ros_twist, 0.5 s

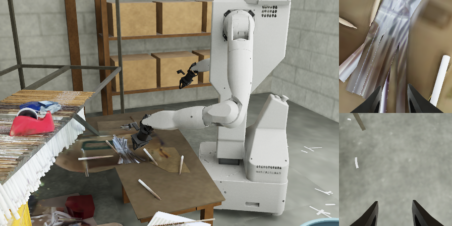R 363 -755 135, 52 -27 -81, -46 -89 0, 41. L 515 248 70, 41 -34 -85, -64 -77 0, 31. Base. Camera 120 1944 900, 12 -93 -34, -99 -13 0

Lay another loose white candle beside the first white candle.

right_twist: {linear: {x: 0.000, y: 0.000, z: 0.000}, angular: {x: 0.00, y: 0.00, z: 0.00}}
right_gripper: {position: 0.042}
left_twist: {linear: {x: -0.091, y: -0.012, z: -0.017}, angular: {x: 0.02, y: 0.01, z: -0.44}}
left_gripper: {position: 0.032}
cmd_vel: {linear: {x: 0.000, y: 0.000}, angular: {z: 0.000}}
